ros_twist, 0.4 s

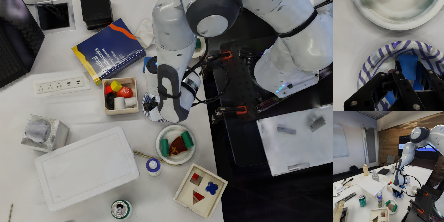R 407 10 25, -1 18 -98, 100 7 0, 29. Camera 472 389 1379, -6 -27 -96, -98 21 0

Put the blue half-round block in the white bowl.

twist: {linear: {x: -0.063, y: -0.086, z: 0.161}, angular: {x: 0.00, y: 0.01, z: 0.25}}
gripper: {position: 0.000}
